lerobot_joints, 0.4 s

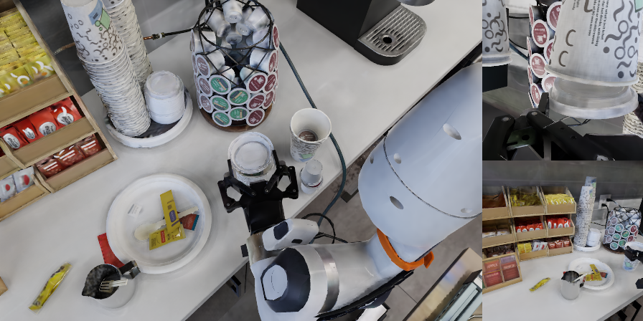R joints -36 30 52 -153 -141 83 152, 544 -2 141, 86 -50 -8, 49 86 -10, 87. Camera 294 238 805, 35 -29 -89, -65 -76 0
{"j1.pos": -36.2, "j2.pos": 29.8, "j3.pos": 51.6, "j4.pos": -152.7, "j5.pos": -140.7, "j6.pos": 83.0, "j7.pos": 151.8, "grip.pos": 98}

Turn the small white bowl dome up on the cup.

{"j1.pos": -35.1, "j2.pos": 19.0, "j3.pos": 53.6, "j4.pos": -155.5, "j5.pos": -134.9, "j6.pos": 88.1, "j7.pos": 106.1, "grip.pos": 86}
